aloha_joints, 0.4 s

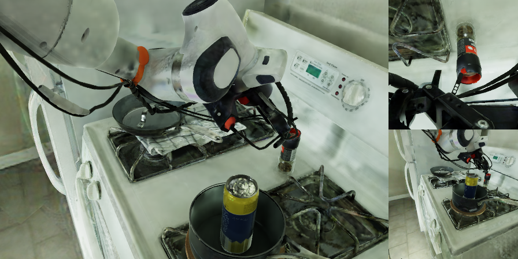R joints 23 22 -22 -102 -13 153 36, 766 18 143, 51 -20 -84, 37 93 0, 85. Camera 216 -362 594, 51 63 -58, 78 -63 0
[0.399, 0.391, -0.378, -1.785, -0.228, 2.666, 0.628, 0.96]

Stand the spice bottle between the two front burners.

[0.352, 0.498, -0.355, -1.717, -0.190, 2.713, 0.604, 0.75]
